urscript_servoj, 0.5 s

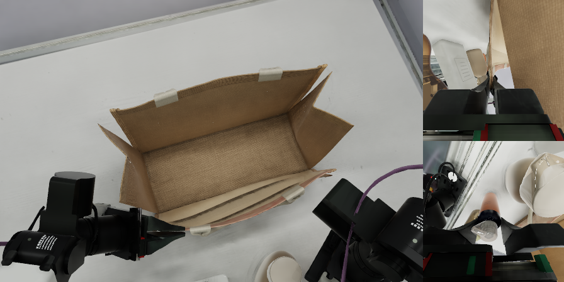R joints 31 69 57 -81 -14 -98, 140 -209 134, -19 18 -96, 77 64 -3, 54. L joints -22 94 57 -31 43 -97, 262 47 132, 0 -74 -68, 92 -27 30, 3. Camera 163 4 818, 33 -8 -94, -25 -97 -1
servoj([0.5496, 1.2068, 0.9881, -1.4143, -0.2505, -1.7168]) # right
rq_move(99) # right
servoj([-0.3792, 1.6324, 0.9866, -0.5387, 0.7465, -1.6891]) # left
rq_move(245) # left

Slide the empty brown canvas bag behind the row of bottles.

servoj([0.5445, 1.2110, 0.9952, -1.4018, -0.2477, -1.7191]) # right
rq_move(219) # right
servoj([-0.3743, 1.6726, 0.9839, -0.5405, 0.6649, -1.6937]) # left
rq_move(253) # left
